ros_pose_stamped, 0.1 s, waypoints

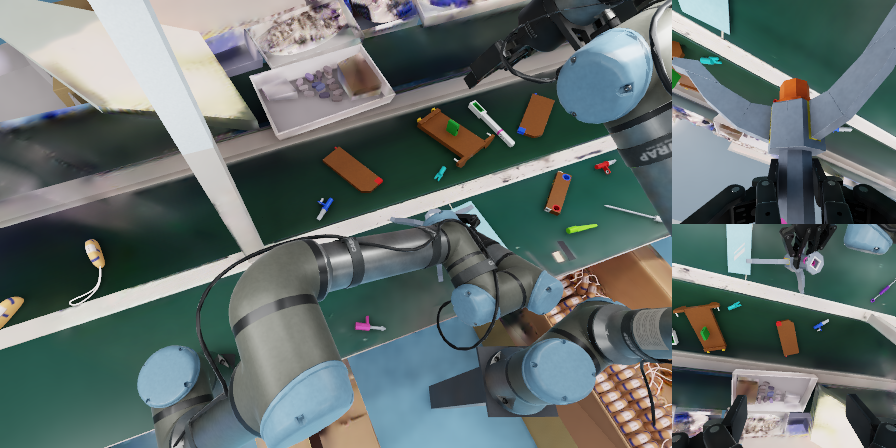R 448 -218 549, 27 30 -92, -56 82 10, 88. L 345 -196 181, 73 44 -52, -65 69 -32, 32. Camera -80 39 1008, 46 1 -89, -1 -100 -2
right_pose: {position: {x: 0.4481, y: -0.2176, z: 0.5488}, orientation: {x: -0.280, y: 0.938, z: 0.105, w: 0.177}}
right_gripper: {position: 0.0876}
left_pose: {position: {x: 0.3448, y: -0.1961, z: 0.1806}, orientation: {x: -0.393, y: 0.779, z: 0.038, w: 0.487}}
left_gripper: {position: 0.0320}

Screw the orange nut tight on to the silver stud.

right_pose: {position: {x: 0.4481, y: -0.2179, z: 0.5492}, orientation: {x: -0.280, y: 0.938, z: 0.106, w: 0.177}}
left_pose: {position: {x: 0.3446, y: -0.1961, z: 0.1788}, orientation: {x: -0.391, y: 0.781, z: 0.056, w: 0.484}}
left_gripper: {position: 0.0009}
